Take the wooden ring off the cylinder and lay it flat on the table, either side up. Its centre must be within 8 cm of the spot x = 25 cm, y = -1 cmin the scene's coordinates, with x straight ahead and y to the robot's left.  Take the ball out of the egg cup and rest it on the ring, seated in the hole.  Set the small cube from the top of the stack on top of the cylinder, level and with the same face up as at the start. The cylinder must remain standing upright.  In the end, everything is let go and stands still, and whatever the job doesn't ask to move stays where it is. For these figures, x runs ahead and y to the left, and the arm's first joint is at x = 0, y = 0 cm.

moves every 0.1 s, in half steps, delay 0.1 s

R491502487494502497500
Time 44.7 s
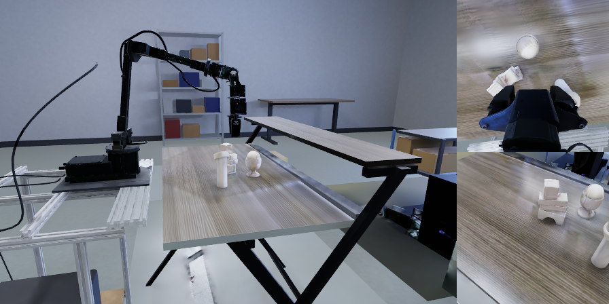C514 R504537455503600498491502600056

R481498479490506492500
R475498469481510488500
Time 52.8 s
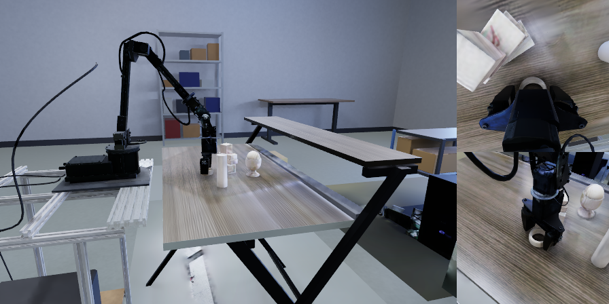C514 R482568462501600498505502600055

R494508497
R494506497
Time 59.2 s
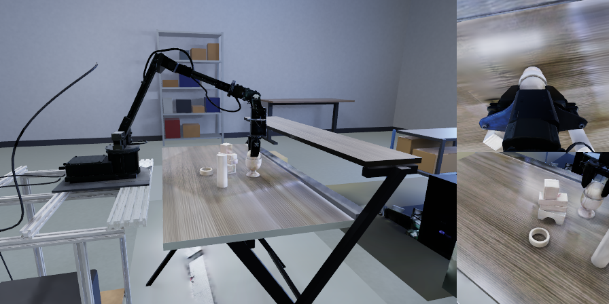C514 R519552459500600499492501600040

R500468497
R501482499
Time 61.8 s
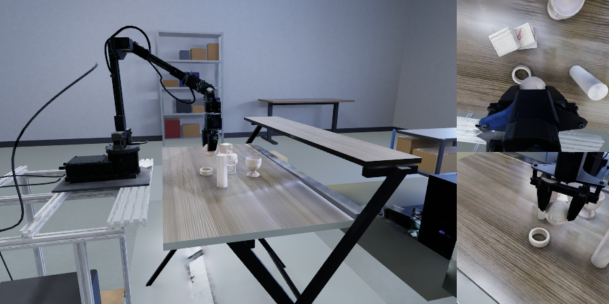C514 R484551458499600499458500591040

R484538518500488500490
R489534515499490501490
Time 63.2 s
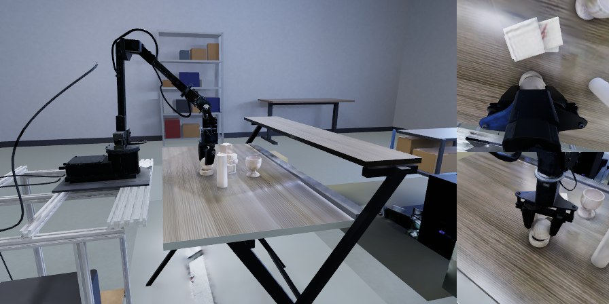C514 R482561462500600499451501587040

R496508501
R499504501
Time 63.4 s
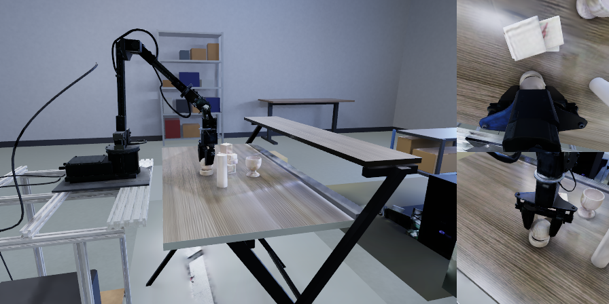C514 R482562462499600499451501587040

R499502501
R499502499
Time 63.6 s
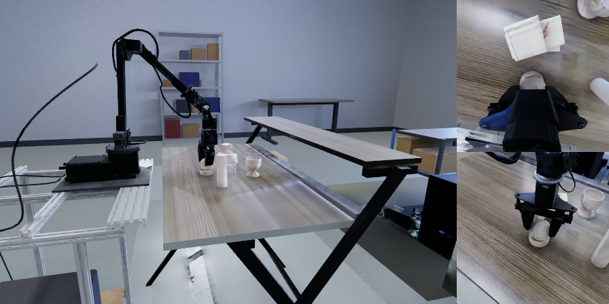C514 R482562462499600499451501587040

hold
R500502497500500500517
R500504494500502500517
R500504494500504500514
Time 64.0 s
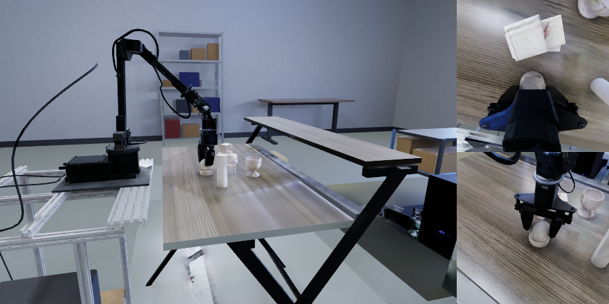C514 R482562462499600499451501587054

R502502496
hold
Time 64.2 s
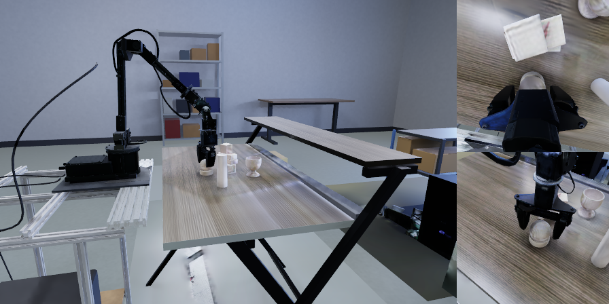C514 R482562462499600499451501587055

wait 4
R500484500
R500470503501498499500
R503454506501494499500
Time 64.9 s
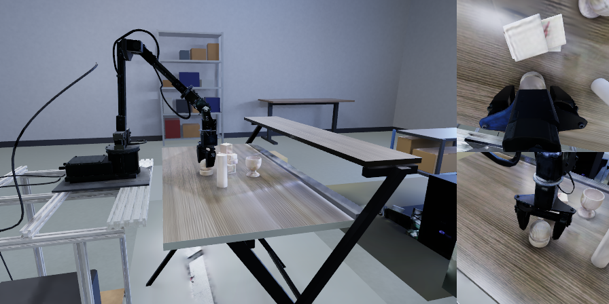C514 R481562462499600499451500587055

R507438507503492497500
R519436512502486496500
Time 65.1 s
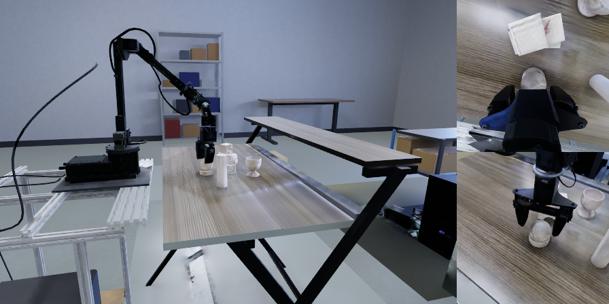C514 R482556462498600500450500586055

R525438515500482497500
R534448523500478497500
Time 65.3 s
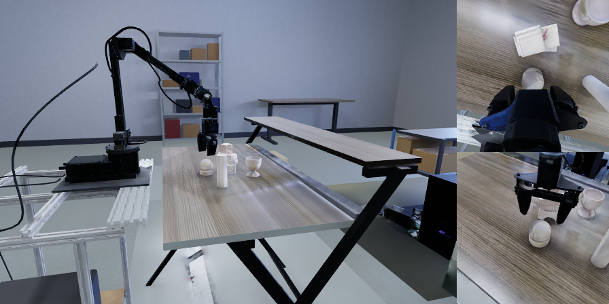C514 R484551463499600500446499584055

R540454529499476499500
R541466530499476501500
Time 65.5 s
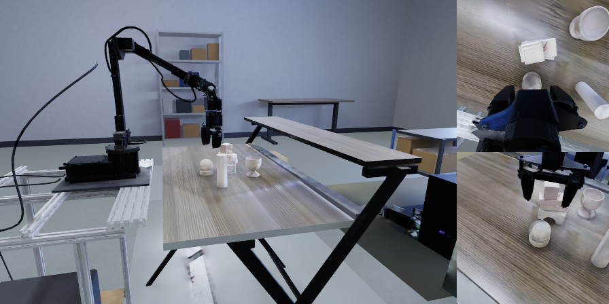C514 R488545466501600500440500580055

R538480527499478501500
R529490520499484501500
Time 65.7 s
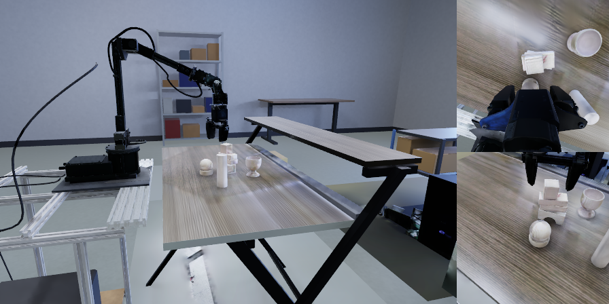C514 R493543468501600500434500575055

R522498518499488501500
R519502515499490501500
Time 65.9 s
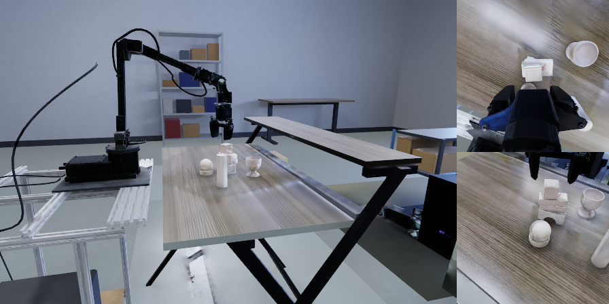C514 R495543470501600500432501573055

R516504515499490501500
R514504512497492503500
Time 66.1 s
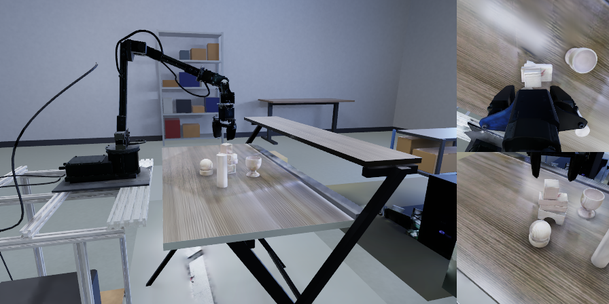C514 R497543471501600500430500572055

R507500507499494501500
R501504504
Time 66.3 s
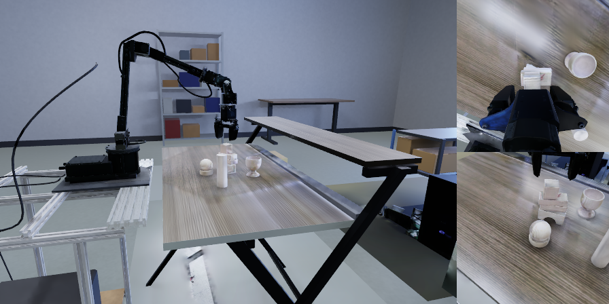C514 R498544472501600500430500571055

R501508501
R500512503
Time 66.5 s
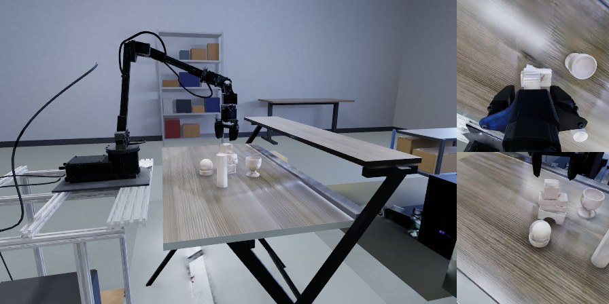C514 R498544472500600500430500571055

R499514501
R499510501
